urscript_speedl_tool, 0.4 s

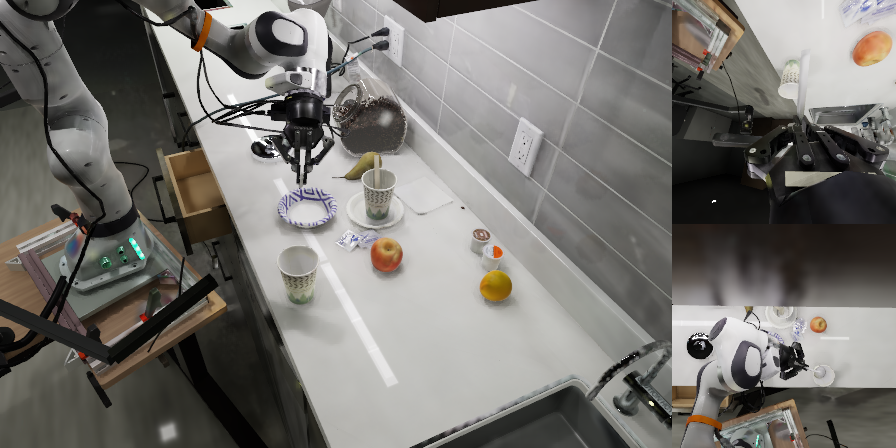R -71 632 810, -4 66 -75, 100 9 3, 9. Camera 876, 0 68 73, 100 0 0

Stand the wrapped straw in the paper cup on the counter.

speedl(in_tool([-0.100, -0.019, 0.108, 0.33, -0.51, 0.28]), a=5)
rq_move(255)
